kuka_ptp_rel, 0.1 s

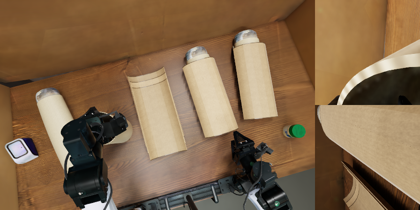R joints 10 21 29 -41 8 94, 216 -237 198, 86 1 -52, -52 -1 -86, 74. L joints -1 106 141 -79 0 91, 435 245 411, 72 0 -70, -70 0 -72, 32. Camera 313 70 1034, 15 -4 -99, -28 -96 0

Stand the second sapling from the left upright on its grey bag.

R: GRIP(74.0)
L: PTP_REL {A1 0.01, A2 -0.41, A3 -0.39, A4 -0.03, A5 0.04, A6 -0.02}
L: GRIP(38.7)
